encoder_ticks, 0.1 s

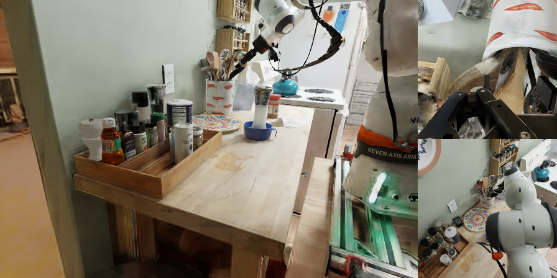R joints -25 25 -29 -101 74 131 -110, 558 -506 245, 72 2 -69, -15 98 -12, 58. Camera 122 643 310, 43 -83 -35, -88 -47 3
1764,2333,1716,900,2891,3536,792,58

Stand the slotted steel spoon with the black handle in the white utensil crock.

1782,2294,1670,913,2723,3481,930,74
